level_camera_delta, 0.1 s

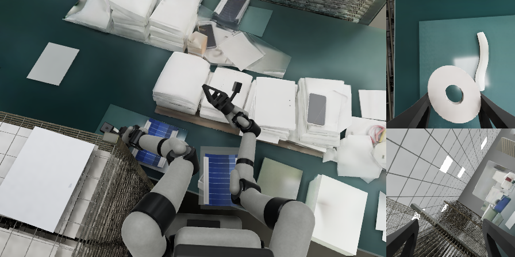R 49 950 572, -71 -50 49, -15 79 59, 69. L -340 1144 422, -57 77 29, 43 -1 90, 49. Camera 1212, 0 92 39, 100 0 0

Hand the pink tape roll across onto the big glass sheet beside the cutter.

R500500500500500500501 L499512499500501501458
